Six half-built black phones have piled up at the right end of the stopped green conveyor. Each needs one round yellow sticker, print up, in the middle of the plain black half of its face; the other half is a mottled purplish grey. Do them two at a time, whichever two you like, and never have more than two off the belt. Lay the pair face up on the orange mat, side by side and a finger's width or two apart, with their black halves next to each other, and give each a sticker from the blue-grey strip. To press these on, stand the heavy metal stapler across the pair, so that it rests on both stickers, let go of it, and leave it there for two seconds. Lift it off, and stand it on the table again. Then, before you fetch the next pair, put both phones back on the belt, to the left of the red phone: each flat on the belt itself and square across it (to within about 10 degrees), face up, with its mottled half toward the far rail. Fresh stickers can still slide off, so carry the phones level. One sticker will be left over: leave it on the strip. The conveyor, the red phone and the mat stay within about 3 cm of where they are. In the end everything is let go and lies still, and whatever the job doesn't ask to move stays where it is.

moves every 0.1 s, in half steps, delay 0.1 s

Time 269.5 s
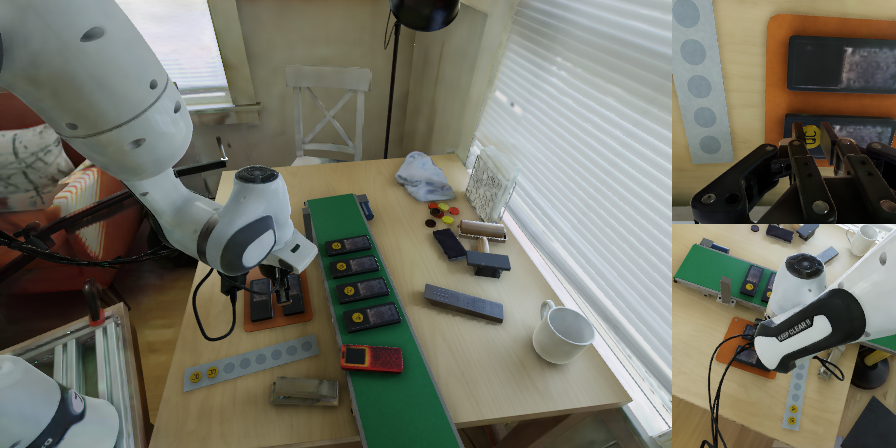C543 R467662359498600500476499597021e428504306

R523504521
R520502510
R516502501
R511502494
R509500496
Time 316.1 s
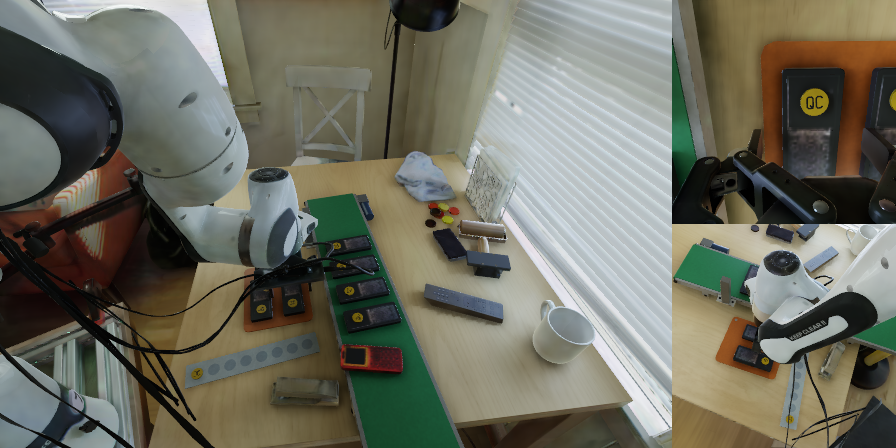C543 R470668367500600498402500482086e442513303

R500500500500500500460
R500500500500500500460
R500500500500500500466
R500500500500500500476
R500500500500500500480
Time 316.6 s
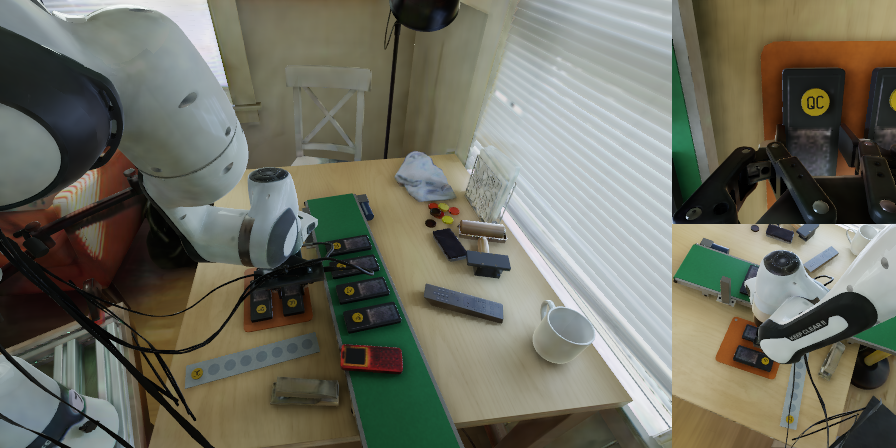C543 R470668367500600498402500482050e442513303

R500500500500500500480
R500500500500500500480
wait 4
R500488500
R500476500
R500458500
R499442498
R509428496500510500490
R521420495500522500490
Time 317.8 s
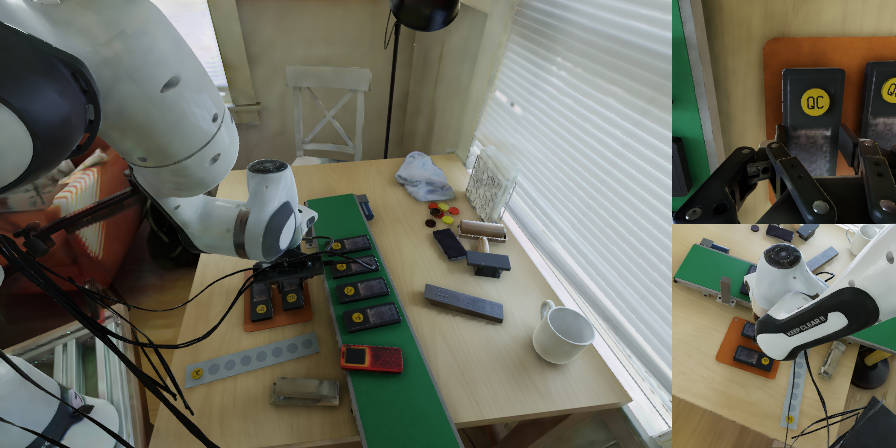C543 R471662368500600499401500483050e438510301

R542422496500534500490
R556430498499542498490
R575450507497548500490
R587468517500552500490
R594484530501556502490
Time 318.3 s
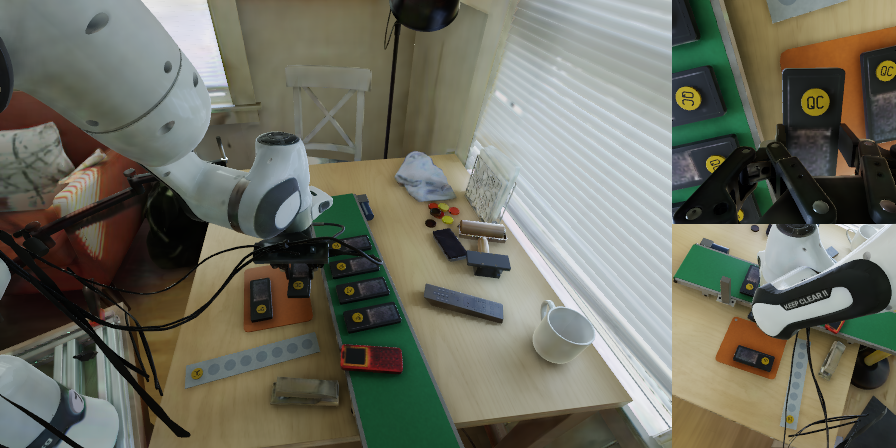C543 R480650368501600498400501507050e433505299

R599498536501558502490
R599512546501558504490
R594520557501558504490
R588524569502558506490
R584526577501558504490
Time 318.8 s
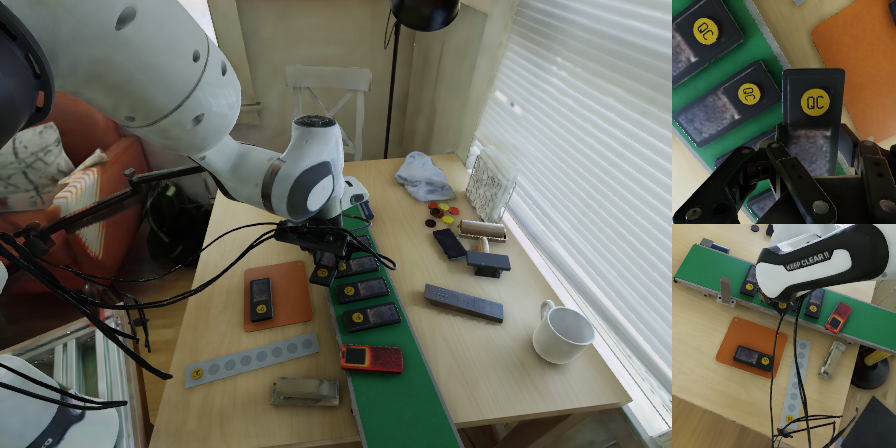C543 R496647373501600498408502539050e437509301

R576526586501560504490
R568526592501560504490
R553526598499560506490
R542528601499560506490
R529528603498560504490
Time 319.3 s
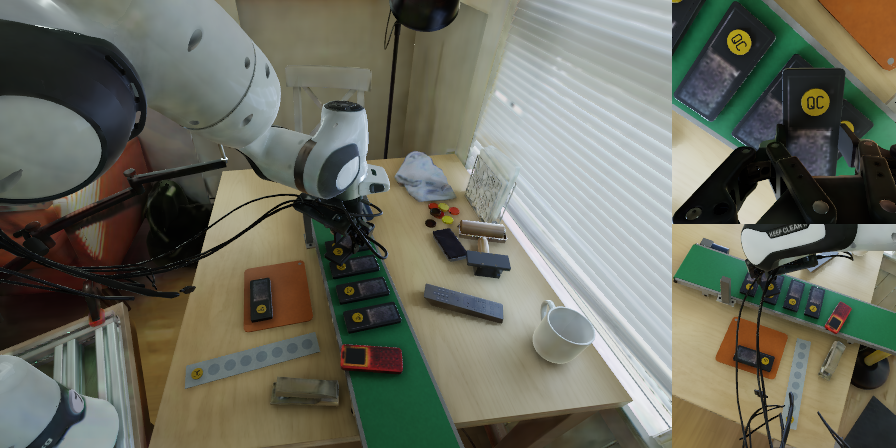C543 R505646389500600500426500567050e443517310

R519530603498560504490e519566580
R508532601498560504490
R500532597497560502490
R495530588497560502490
R494532576497558502490
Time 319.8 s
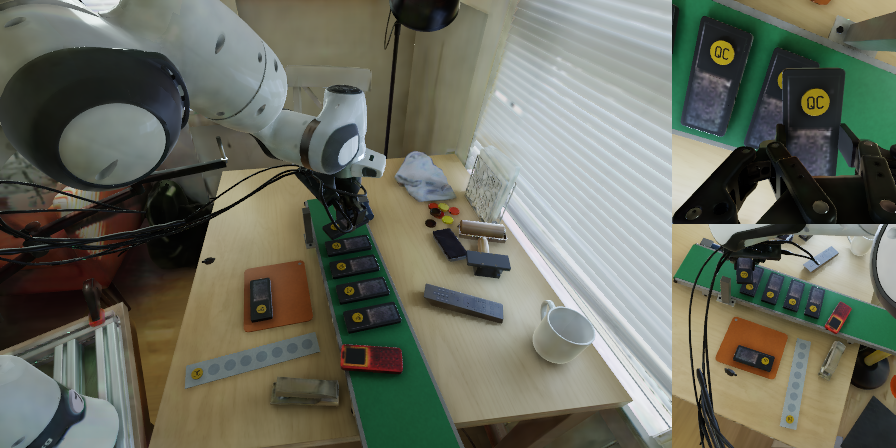C543 R503646408499600501453499588050e443523321

R501532549495544504490
R507544532495540504490
R508552521495540504490
R511552512497532502490
R512556506496524501490
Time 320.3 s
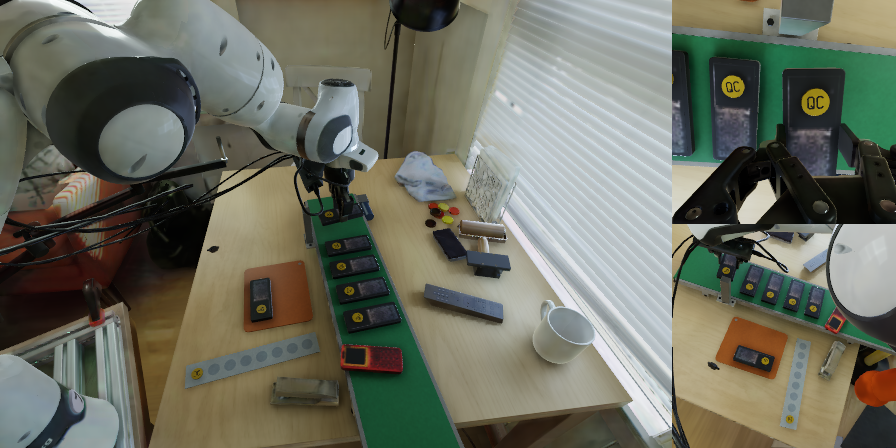C543 R501648416499600501473499596050e443527327

R512556503496516501490
R513556500496512501490
R514556499498510501490
R515552496498508501490
R514550492499508498490
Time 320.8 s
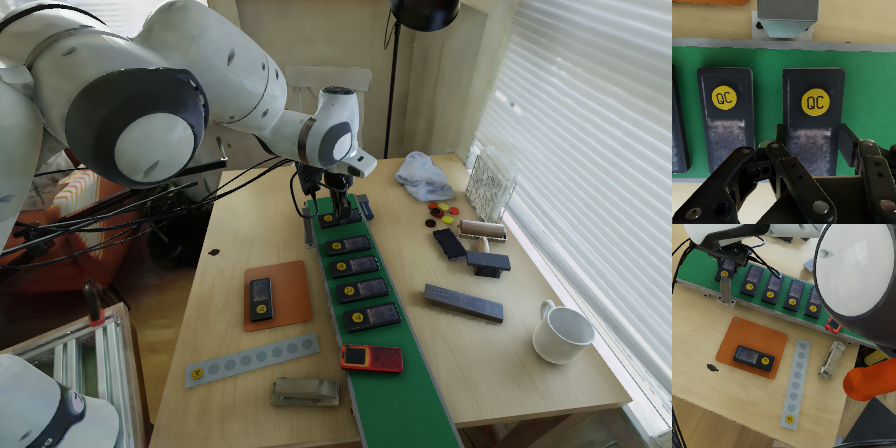C543 R500652416498600500477500597050e443529329

R513548490499508498490
R513544490499508498490
R511540492499506498490
R510536493499506498490
R508534494499506498490
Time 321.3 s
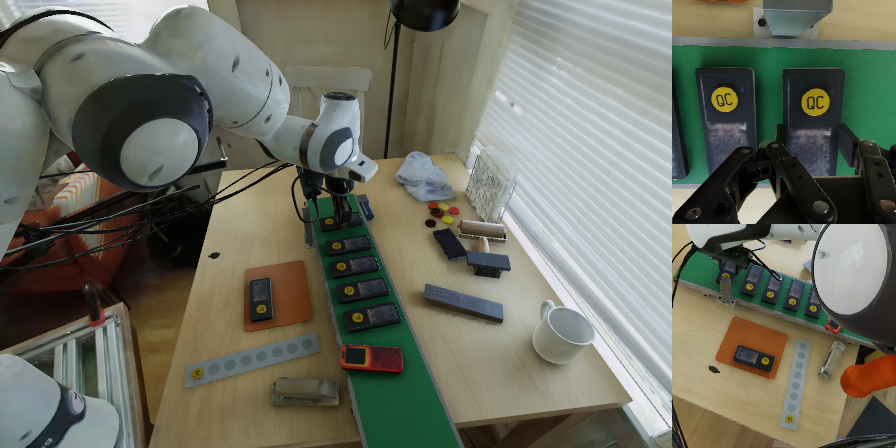C543 R501654416498600500477499597050e444531329

R508534494499506498490
R508534494499506498490
R508530494
R506522495
R506510498
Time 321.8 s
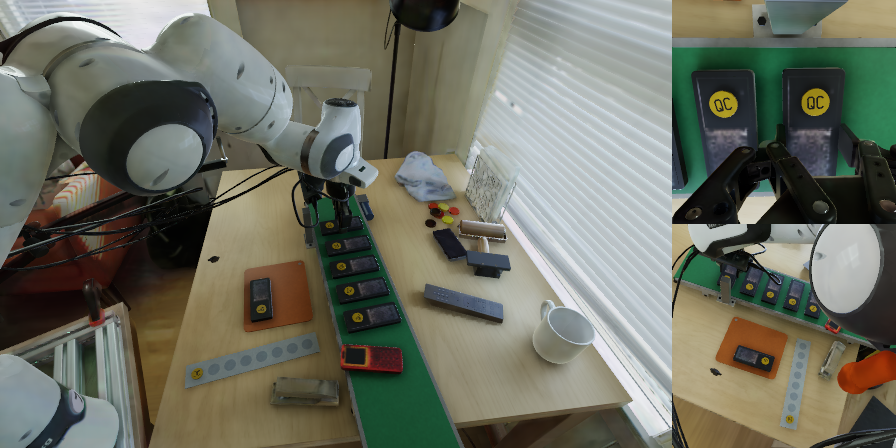C543 R501658415497600500480499598050e445532329

R506500501
R506498501
R506498501
R504500502
hold
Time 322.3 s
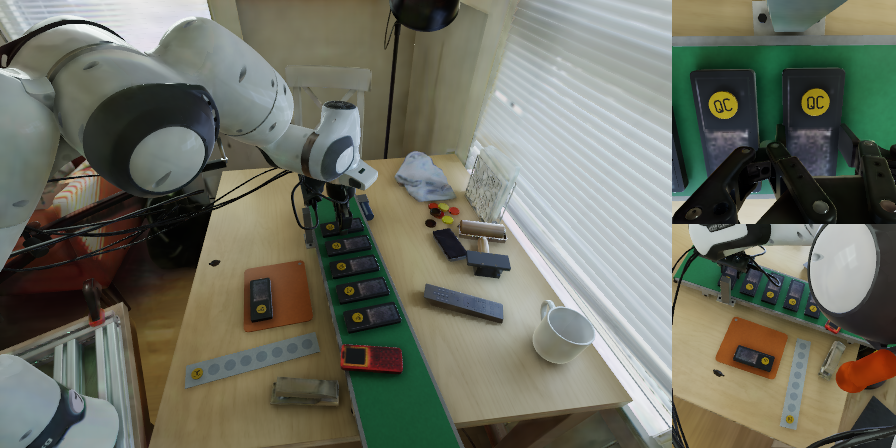C543 R502658414499600500480500598050e445532329

hold
hold
hold
hold
hold
R499500498498500501514
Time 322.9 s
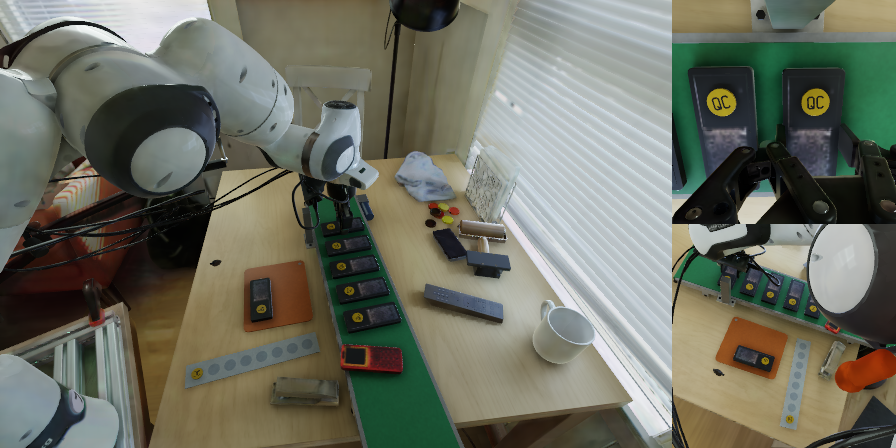C543 R502658415499600500480500598050e445533330

R499500498498500501510
R499500498498500501510
hold
R499498496
R499498496
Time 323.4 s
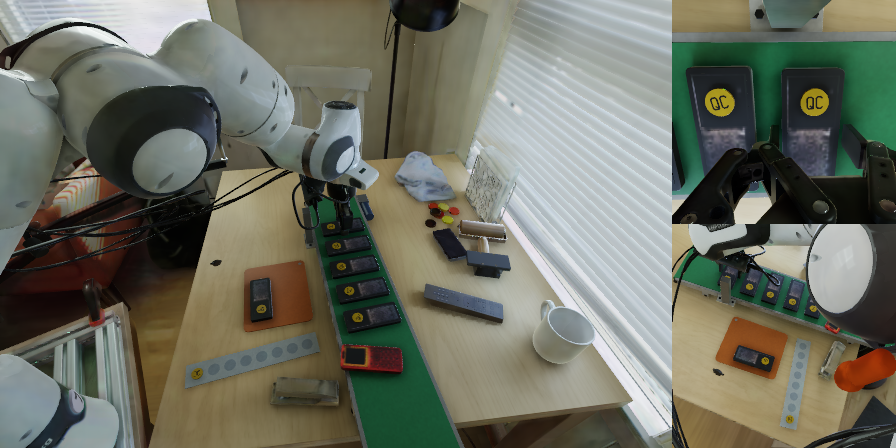C543 R502658415499600500480500598060e445533330

R498498497
R499498498
hold
hold
hold
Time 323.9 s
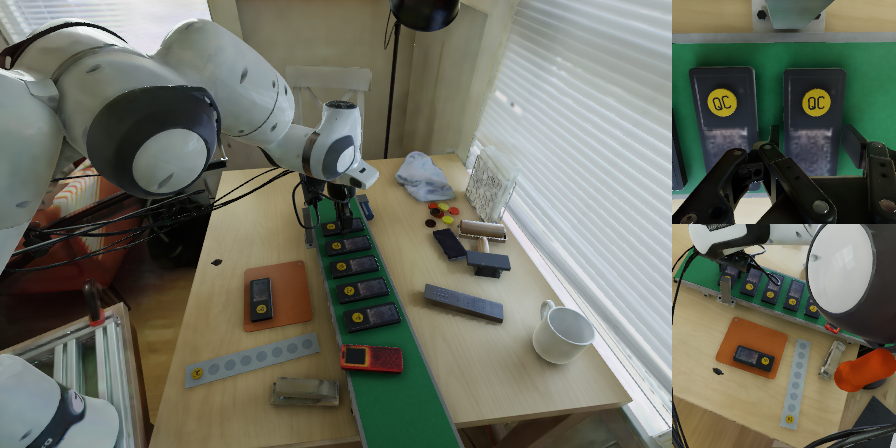C543 R502658415498600499480501598060e445533330

R500486500
R500474500
R497456500
R496438498
R498426487501488502500
R499418476501478502500
R505434449502464503529
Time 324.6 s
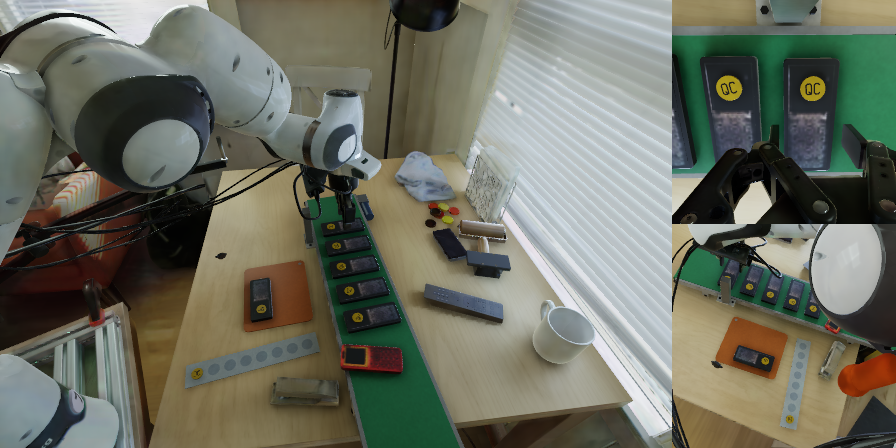C543 R504650415500600498477502597060e444530328

R508452424504454505529
R507472402502450506526
R503484390502448506516
R495490409502458503506
R485490412504456502500
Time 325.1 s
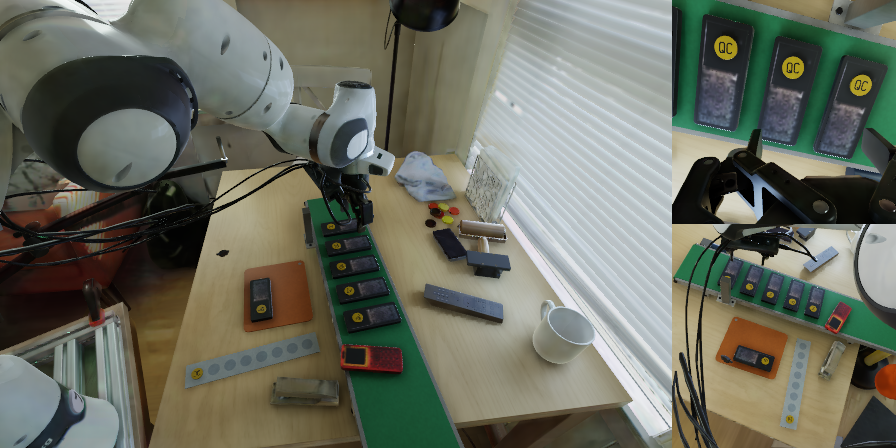C543 R509645400498600497453502588089e444523320

R476490413504454499500
R474488425506460498500
R463486420506458498500
R453486416505456496500
R451486427505460496500
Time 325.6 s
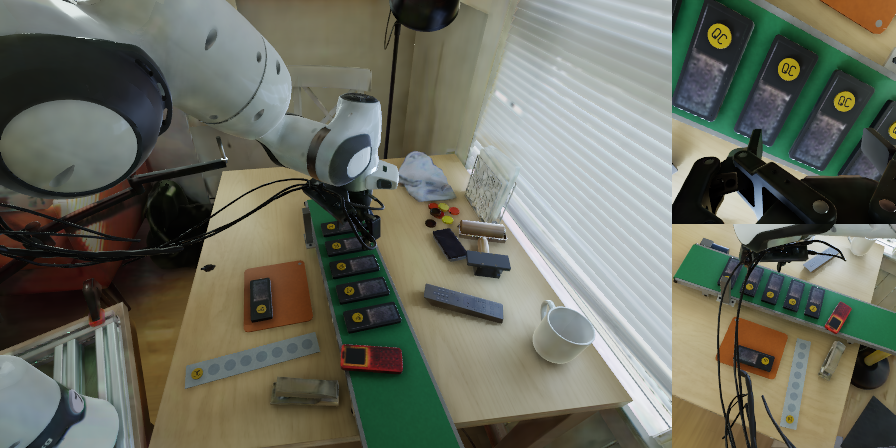C543 R507646387497600497434500575089e443517312

R438486426505458496500
R426484430505456496500
R430484440505460496500
R423484443504458495500
R415484446504456495500
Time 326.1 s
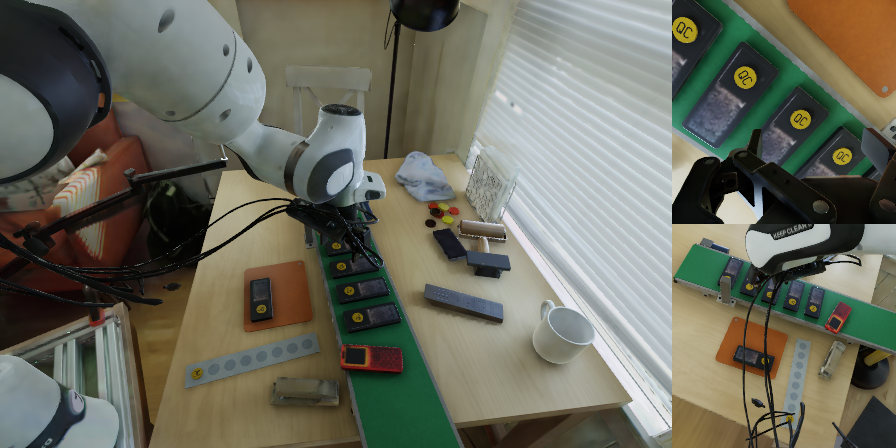C543 R498646376497600497419499558089e438510305

R423484453504462495500
R417486455504460495500
R412486458504456495500
R421488464505460496500
R418496466505460496500
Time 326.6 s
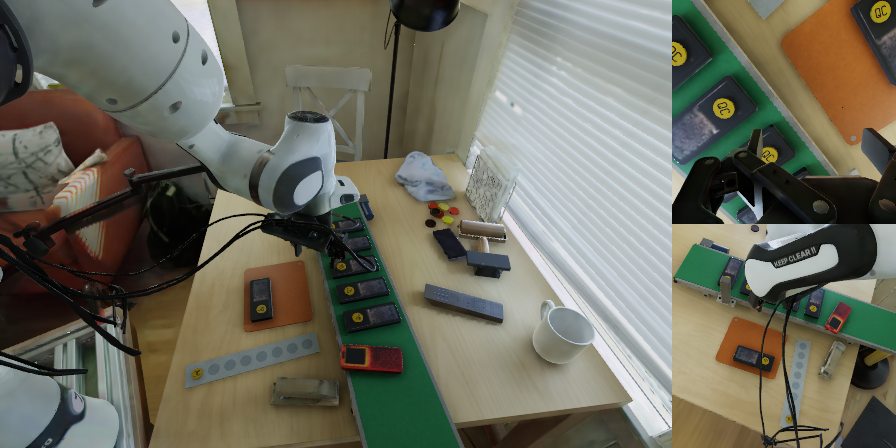C543 R484646371497600496407499537089e431504302

R415506469506460495500e438464494
R420510472506464495500e445470496
R418518476505464496500
R416524480505462496500
R421526484504462495500
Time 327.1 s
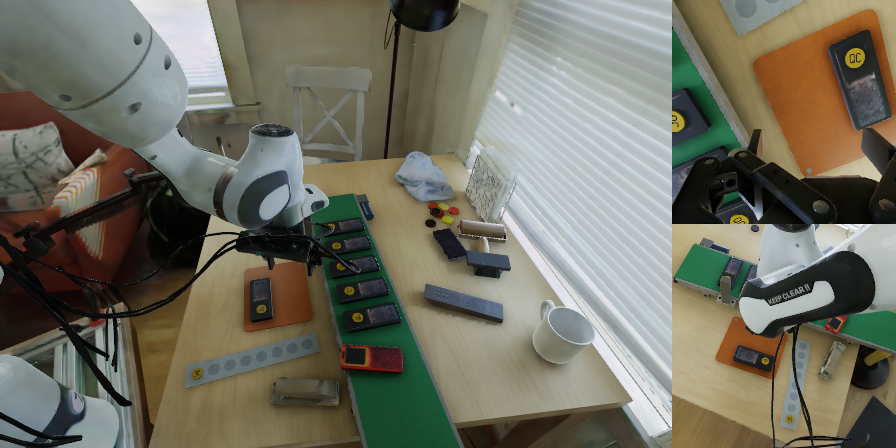C543 R469650367497600496401497517089e426501302

R422534486505458494500
R426540488505456494500
R437538489506460495500
R449542495506464498500
R460544500507468500500
